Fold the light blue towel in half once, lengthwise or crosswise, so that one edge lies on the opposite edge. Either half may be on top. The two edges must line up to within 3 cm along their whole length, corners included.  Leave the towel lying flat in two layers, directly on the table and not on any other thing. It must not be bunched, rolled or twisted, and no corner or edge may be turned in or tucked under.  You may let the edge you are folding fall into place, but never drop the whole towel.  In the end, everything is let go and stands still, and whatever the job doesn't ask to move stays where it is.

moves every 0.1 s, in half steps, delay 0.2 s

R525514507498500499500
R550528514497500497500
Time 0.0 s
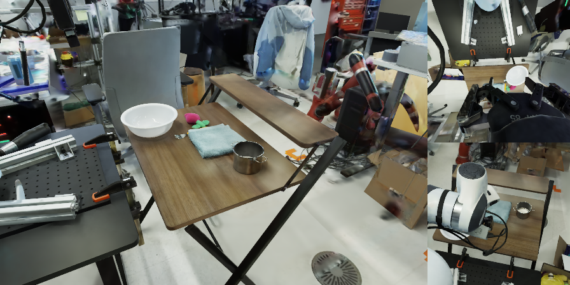C532 R419535417503599515457487589087e311457350

R575540522497500495500
R588550525494498495500
R594552524491498495500
R598550522491496495500
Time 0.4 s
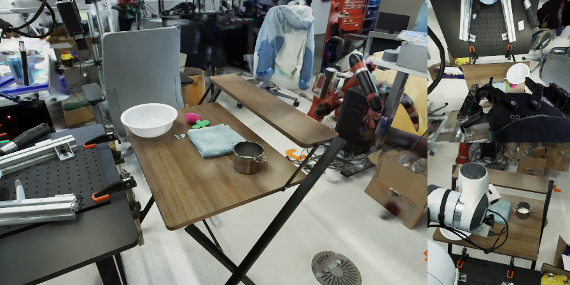C532 R425539419506599516458488590087e317453353

R602550523489496494500
R604548524489496494500
R605550523489496494500
R605552523489496494500
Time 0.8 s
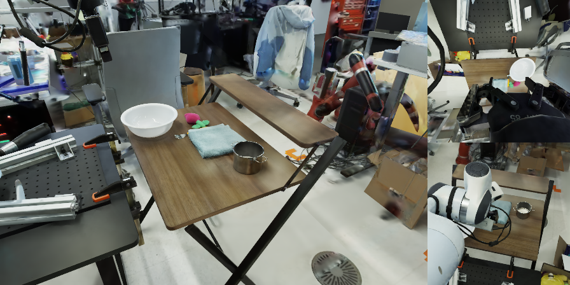C532 R437547423508599513458491590087e330446361

R603554521489496494500
R603556521489496494489
R602556523492496494489
R602556523492496494492
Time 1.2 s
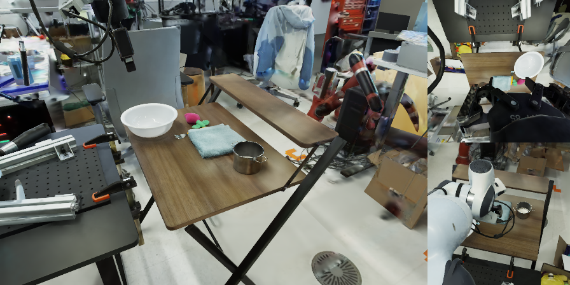C532 R449555426510599510457496590084e345442369

R602558523492496494490
R602560523491498492490
R601560525492498491490
R598562525493500492487
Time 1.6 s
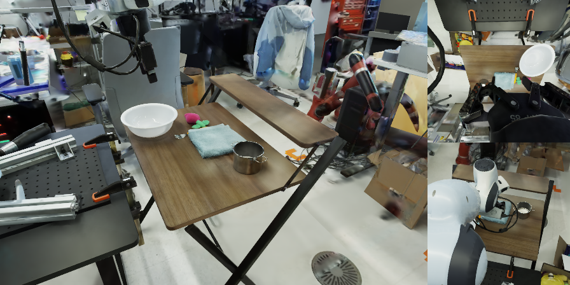C532 R461563428513599507455500589069e360441377

R597564526493500492490
R597564526493502492492
R595566525493502492489
R595568525495502493489
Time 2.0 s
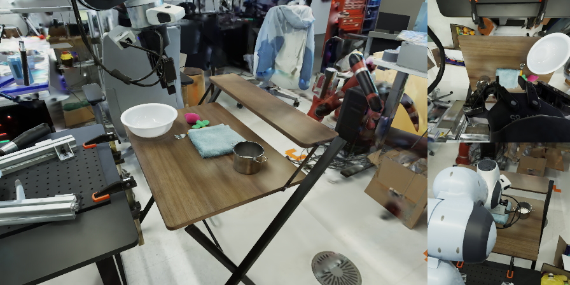C532 R472572431516599504454504589055e374444383

R595568522496500492490
R595570520495500491488
R593572518495500491490
R592574520495502491490
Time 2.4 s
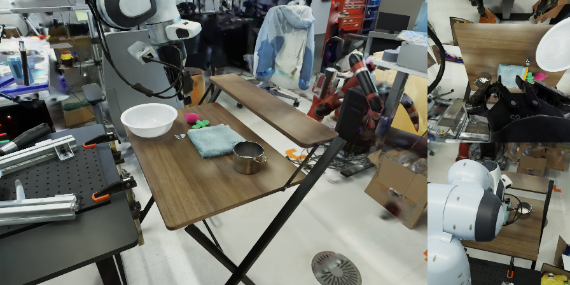C532 R483582434518598501454507588044e388450389

R588576522495502491500
R582574522496500492500
R573568520496500492500
R564558516498500493500
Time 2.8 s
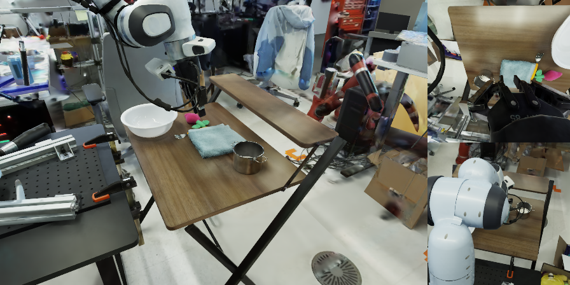C532 R493593436521598499454511588034e399457394

R554548513498500493500
R545538511498502493500
R538530507
R532522508
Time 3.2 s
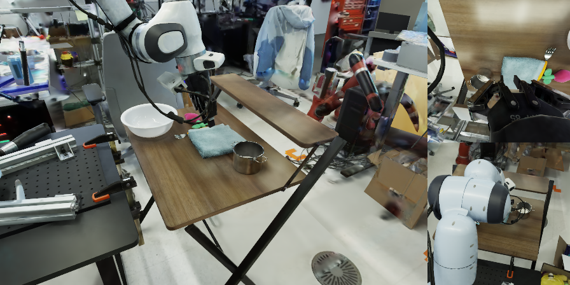C532 R499602437522598498454512588034e406464398

R528518507
R526516506
R527516504
R526516503
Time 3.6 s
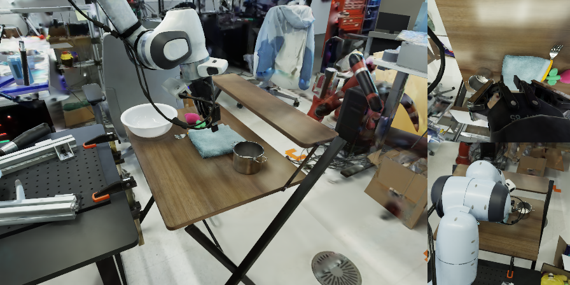C532 R501605438522598498454512588034e408467400

R525514504
R522508505
R519502505
R517498504
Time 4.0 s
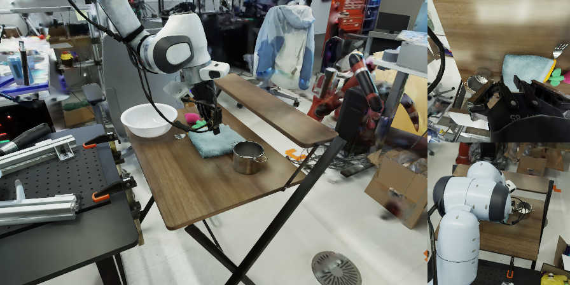C532 R502608438522598498454512588034e410469400

R516496503
R512498502
R507500501
R504502501
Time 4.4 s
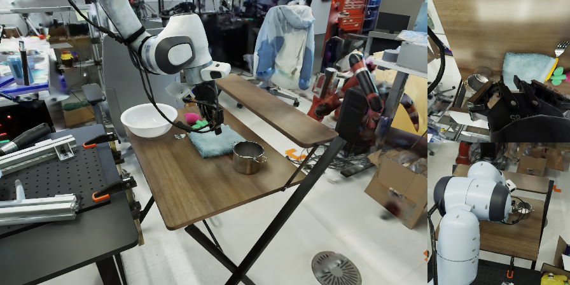C532 R504607438524597498455513588034e410470401

hold
hold
hold
hold
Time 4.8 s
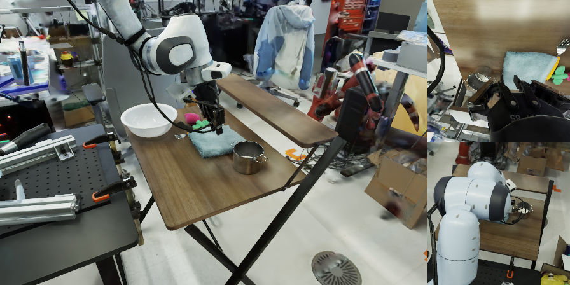C532 R504608439524597497455514588034e411471401

hold
R507526498502506501500
R515548497502510501500
R517554498500512500500
R518560499500508500500
R517554504500506500500
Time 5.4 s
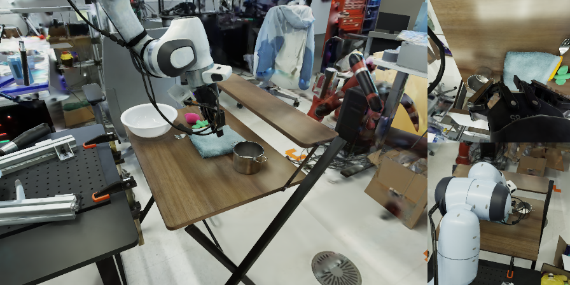C532 R505612438524597497458513590034e412473402

R516548505
R516538503
R514530501
R512520502
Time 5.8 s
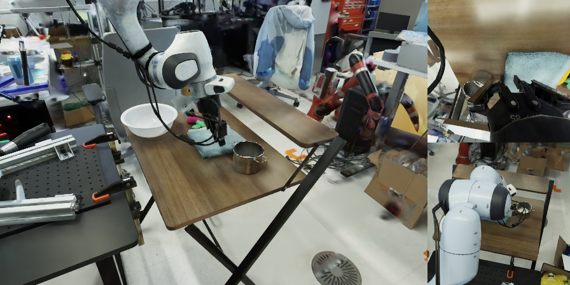C532 R507619438524597496460514590034e415479404

R509516502
R506514502
R506516502
R507518501
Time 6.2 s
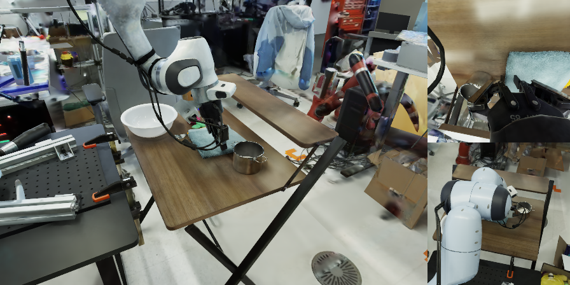C532 R508623438524597495460514590034e417482405

R506520499
R504516501502504501466
R503516500502504501466
R500514500502502501469
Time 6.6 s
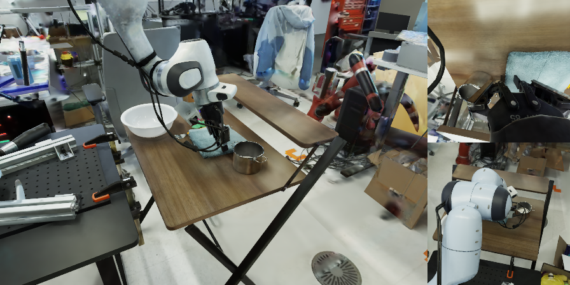C532 R509624438524597496460514591027e418483405

R497514497500502503479
R493514499500502503487
R494512501502502504492
R494510501502502504492
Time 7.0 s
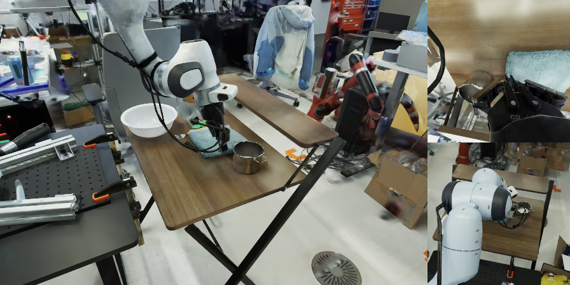C532 R510624438525597495461514591009e418483405

R494508501503502503492
R494506501
R494506501
R494504501
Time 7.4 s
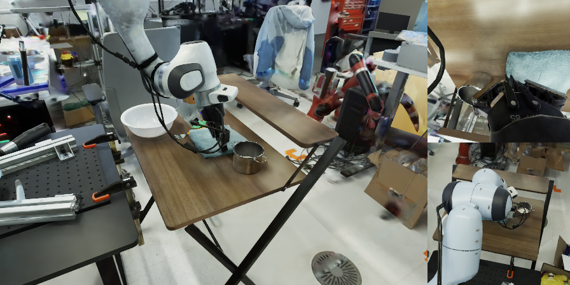C532 R510625438524597496462514591009e418484406

R496504502
R496502502
R497502500
hold
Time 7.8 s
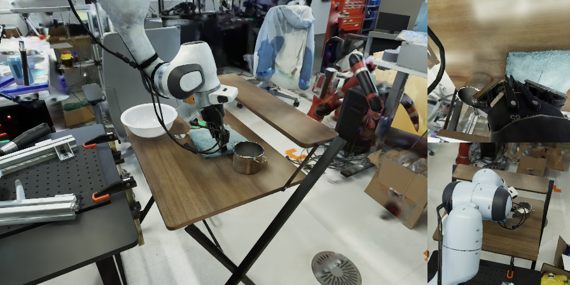C532 R510625438524597496462513592009e418484405

hold
hold
hold
hold
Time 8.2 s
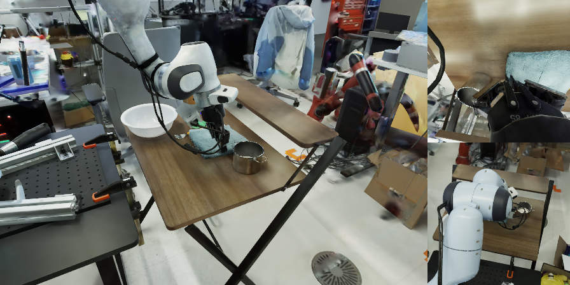C532 R510625438523597496461513591009e418484406

R496474505490500497492
R494448508481500492492
R492422514470500489492
R488398518463502486492
R491378518457504481492
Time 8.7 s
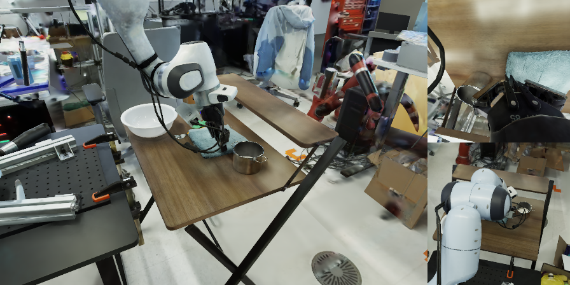C532 R509624439525596492460518590009e415483409

R496366515452506477492
R497368516450506473492
R498374519449508471492
R498392532450508470492
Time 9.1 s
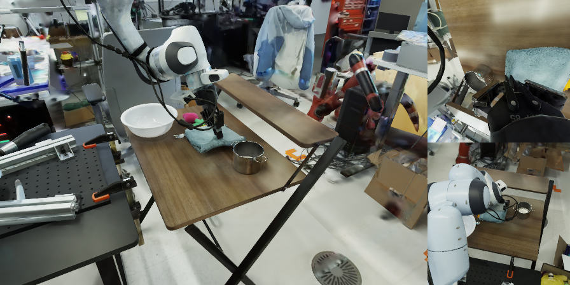C532 R505612444532591472460539583009e405479420

R496406543453506470492
R498434557460506470492
R503460564466504472492
R507488565476504476492
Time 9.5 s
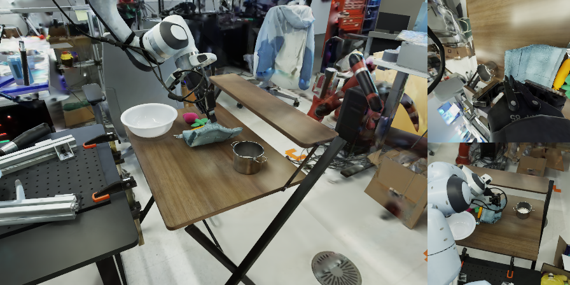C532 R499603451538579453463560571009e396480429

R512504561485504477492
R521496540492506481492
R522498536495506483492
R521496535497506485492
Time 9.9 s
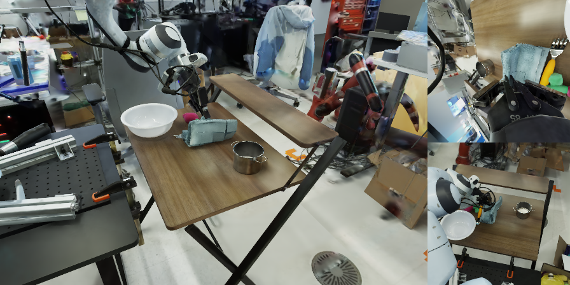C532 R496607460542573447465567565009e392487436

R517496537498506486492
R515488530500508487492
R513484528500508487492
R513478528499508489492
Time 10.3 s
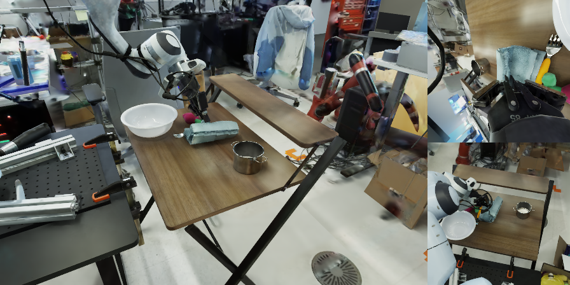C532 R495613464543572446466569564009e393493439

R513476528499508489492
R510476529502508488492
R512476527502508488492
R511474524502508488492
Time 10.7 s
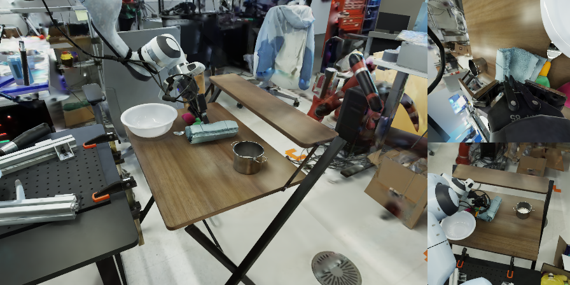C532 R495615467543572446466569564009e393496440

R511474524502508488492
R510472523502508488492
R512468520500508487492
R514464514499508489492
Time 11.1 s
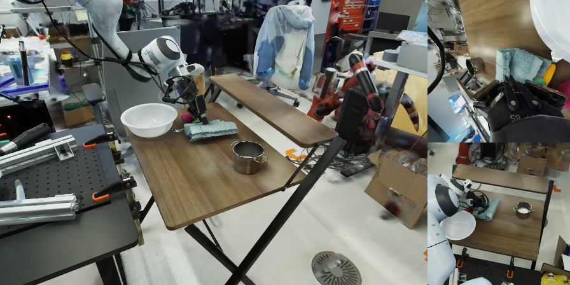C532 R494617469543572446466569564009e393498441

R516462513499508489492
R515460510502508488492
R515460510502508488492
R514464508500506490492
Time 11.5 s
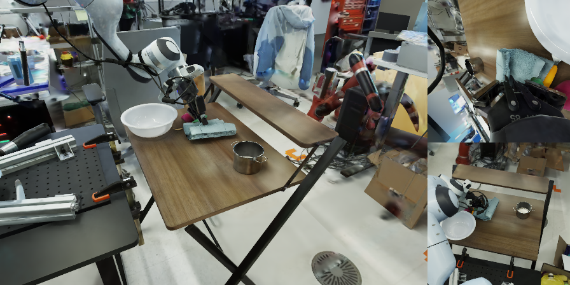C532 R494617470544571445467569564009e393499441

R509472505501504493492
R506482499
R501490496
R498494496
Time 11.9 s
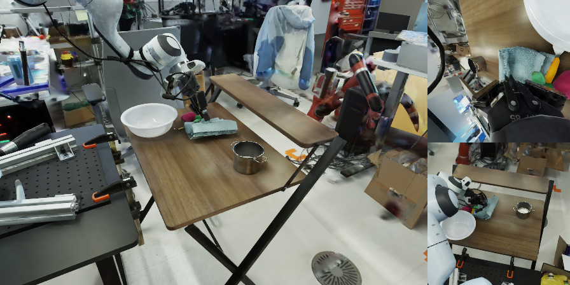C532 R496614471545570445472570566009e393499441

R497496495
R495498496
R497498495
R497498495
R498498496
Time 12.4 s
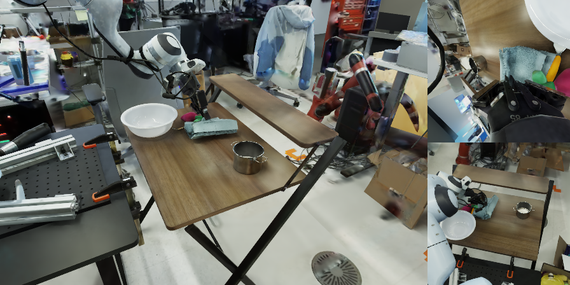C532 R496613471545570444472570566009e393499441

hold
hold
hold
hold
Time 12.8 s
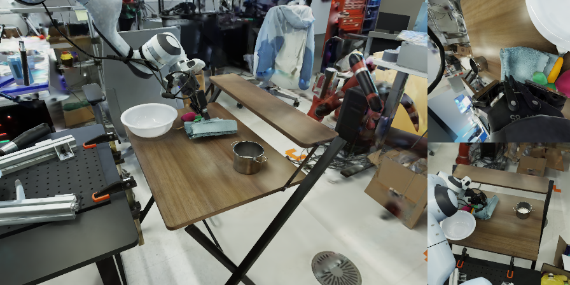C532 R496613470545570444472570566009e393498441

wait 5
R503480497507498503492
R505458491515498507492
R510440478527500511492
R513428464535500518492
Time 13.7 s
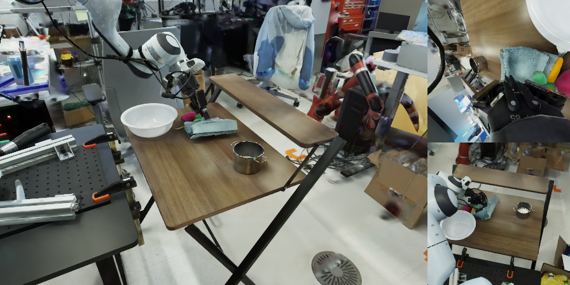C532 R496612471545571446472569567009e393495439

R514436447539500521492
R510452436543498527492
R506476428541498525492
R505494427537498524492
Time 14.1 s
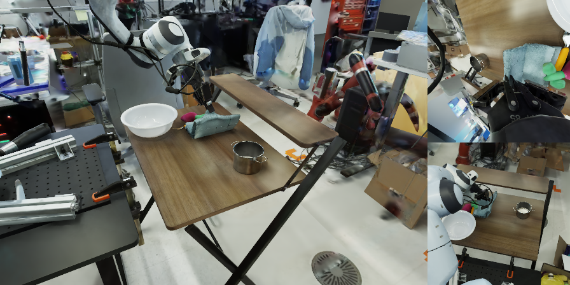C532 R501602465542581459469555578009e395483431

R497502449525498517492
R498508458520498516492
R501508467517498514492
R507508469518498512492
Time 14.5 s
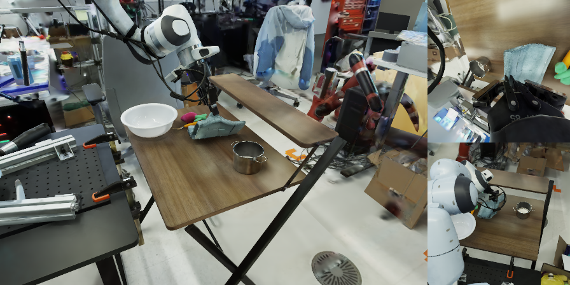C532 R503601455535589472466540585009e400475421

R507504475512498510492
R510502475511498509492
R509500479509498508492
R509500482509498508492
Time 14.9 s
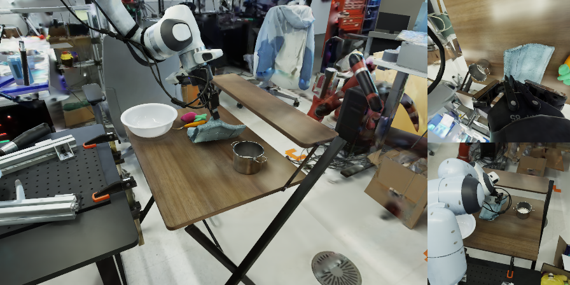C532 R504602451532592477464534587009e402473417

R509500482508498506492
R509502482508498506492
R509502482508498506492
R511502480508498506492
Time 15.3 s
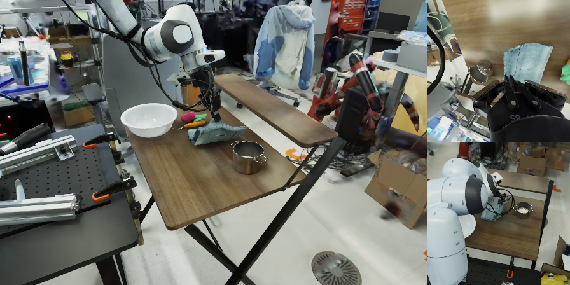C532 R505602448531593480464531588009e403472415

R510500485508498506492
R508498491506498505492
R507498495505498504492
R504498498503498505492
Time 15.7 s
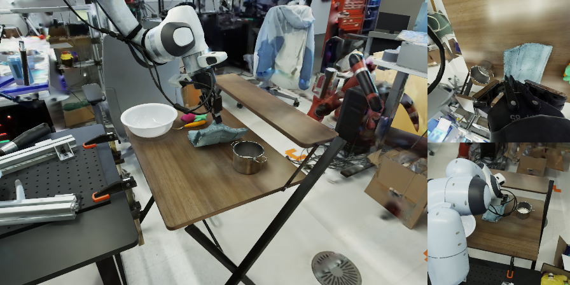C532 R506603446530594482463529588009e404472414

R504498498503498505492
R504498498
R505498497
R505498497
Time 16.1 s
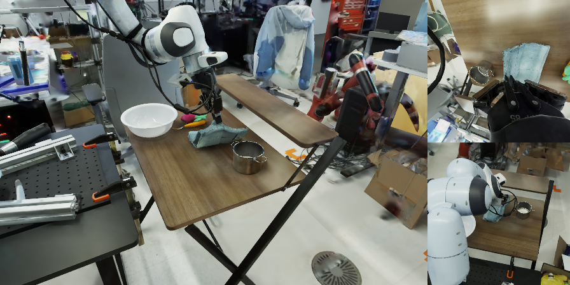C532 R505603446529594483463528589009e404472413

hold
hold
hold
hold
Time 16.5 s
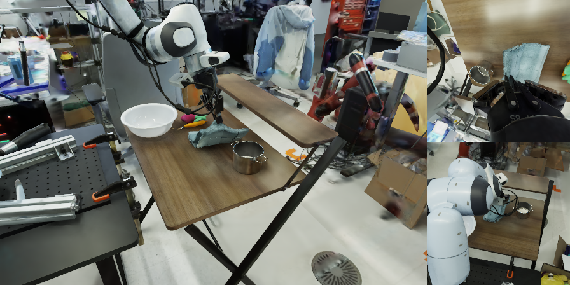C532 R506602445528595484462526589009e404471412

hold
hold
hold
hold
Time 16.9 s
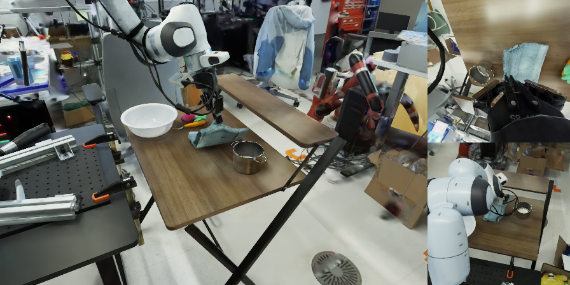C532 R506602446528595484462526589009e404471412

hold
hold
R506486489485500493492
R510468478472500487492
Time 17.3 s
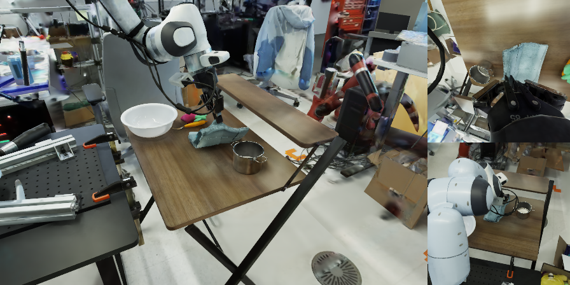C532 R506602446528595484462527589009e404471413

R512466479459500480492
R511470486455502476492
R506496502452502474492
R507522513450500473492
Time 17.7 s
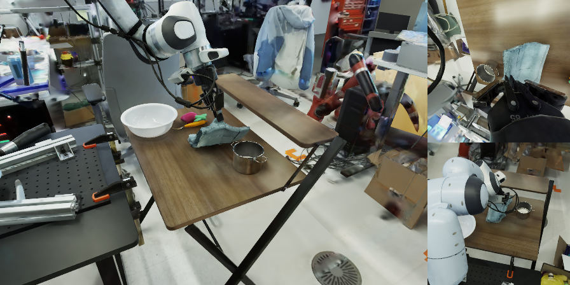C532 R506598442532590470462541583009e401472417

R507540523457500473492
R510544529468500477492
R516538525475500480492
R523520516483500483492
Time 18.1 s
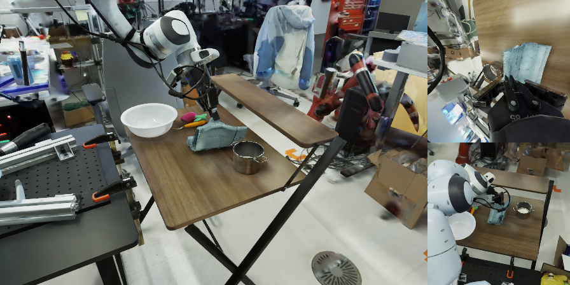C532 R502602445538579452466560572009e397478426

R524508514487500484492
R522500515491498485492
R516498515493498487492
R512500517493498487492
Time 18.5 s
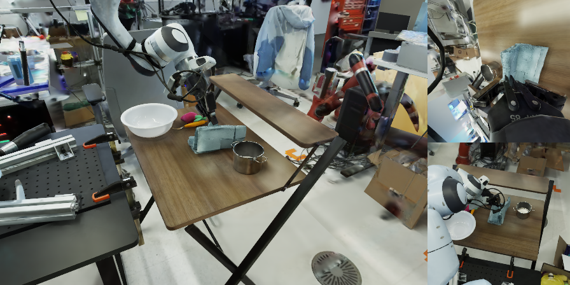C532 R503606448540575447468566568009e396484432

R509502518493500487492
R508504519493500487492
R507504516494498488492
R511502512494498488492
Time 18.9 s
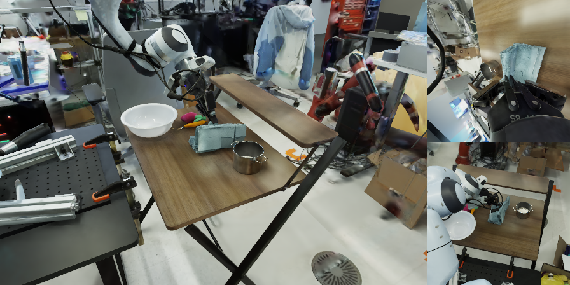C532 R502606450541573446469567567009e396486433

R513500506496500489492
R514498501496500489492
R514498501498500490492
R513498500498500490492
